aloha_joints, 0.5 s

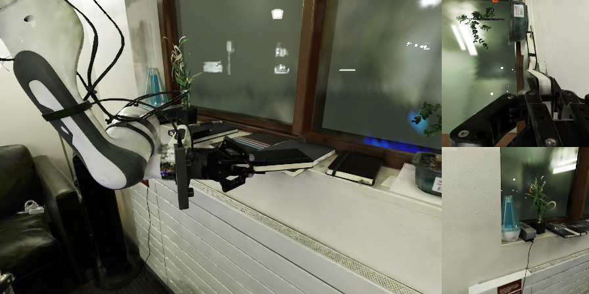R joints 0 13 -4 -136 -126 111 68, 607 -221 23, 60 -80 -2, -2 1 -100, 18. Camera 189 -489 250, 69 64 -34, 68 -74 -2
[-0.005, 0.226, -0.068, -2.374, -2.200, 1.945, 1.180, 0.20]

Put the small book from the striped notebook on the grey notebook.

[-0.008, 0.261, -0.073, -2.342, -2.232, 1.937, 1.195, 0.00]
